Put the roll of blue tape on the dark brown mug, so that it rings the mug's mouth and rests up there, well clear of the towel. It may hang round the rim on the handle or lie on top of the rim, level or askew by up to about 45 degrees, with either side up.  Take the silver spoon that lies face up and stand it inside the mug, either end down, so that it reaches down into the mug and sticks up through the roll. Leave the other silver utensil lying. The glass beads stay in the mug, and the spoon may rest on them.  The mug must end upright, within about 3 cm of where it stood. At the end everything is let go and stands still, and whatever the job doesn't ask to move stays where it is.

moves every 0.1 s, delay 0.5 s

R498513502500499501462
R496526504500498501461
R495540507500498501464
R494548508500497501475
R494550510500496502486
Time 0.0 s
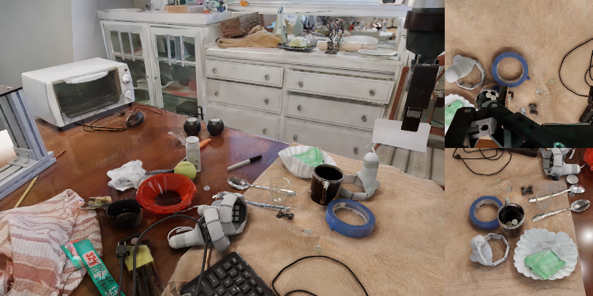C530 R576552358507600499448503415088e671461297

R495550511500496502500
R495549511500496502500
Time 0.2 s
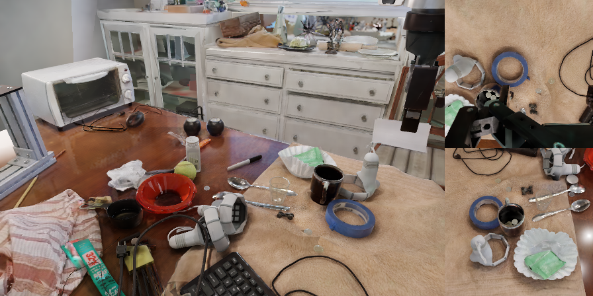C530 R575554359506600499448502415075e671461297

R495548511500496502500
R495548512501496502500
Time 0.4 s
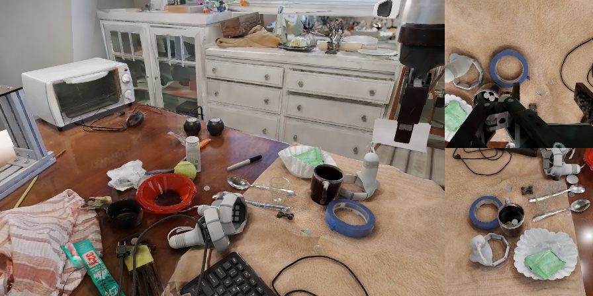C530 R574561359506600499448502414054e668460299

R495549512501496502500
R495548512501496501500
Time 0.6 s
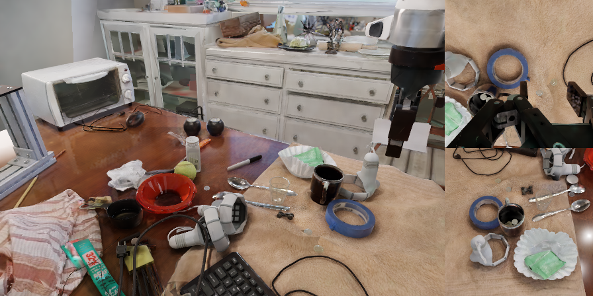C530 R573568360505600499450502414050e665459301

R496549512501496501500
R496549512501495501500
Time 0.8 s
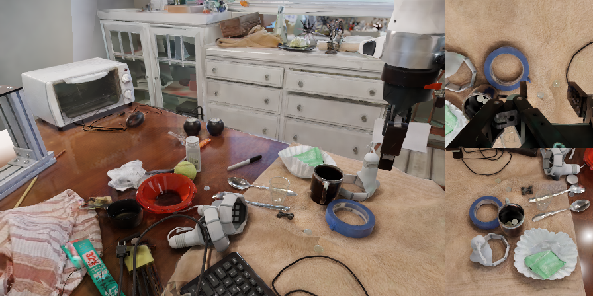C530 R572575361504600499451501413050e661458304

R496548512500496501500
R498535510500496500500
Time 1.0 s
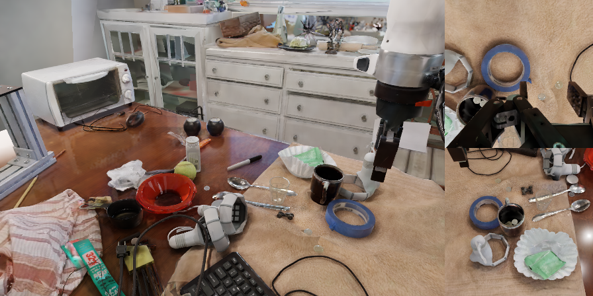C530 R571582362502600499452501412050e657457307

R498531509
R498526508
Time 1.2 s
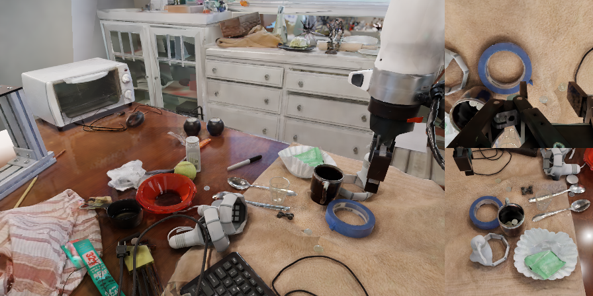C530 R570589363501600500453500412050e652457310

R497524508
R498522508501498501500
